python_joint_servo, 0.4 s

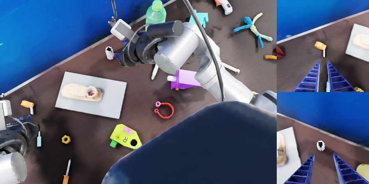R joints -23 -20 10 -100 -29 64 -98, 498 -145 92, 63 33 -70, 46 -89 0, 48. L joints -11 22 -2 -106 26 66 97, 458 219 70, 62 -21 -75, -33 -94 -1, 21. Camera 136 6 878, 25 -15 -96, -52 -85 0
right.servo_j([-0.394, -0.358, 0.170, -1.740, -0.499, 1.115, -1.717])
right.gripper.move(0.048)
left.servo_j([-0.197, 0.378, -0.040, -1.847, 0.456, 1.150, 1.699])
left.gripper.move(0.021)

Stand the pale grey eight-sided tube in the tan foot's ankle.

right.servo_j([-0.427, -0.362, 0.207, -1.664, -0.514, 1.067, -1.720])
right.gripper.move(0.047)
left.servo_j([-0.224, 0.389, -0.069, -1.777, 0.468, 1.112, 1.700])
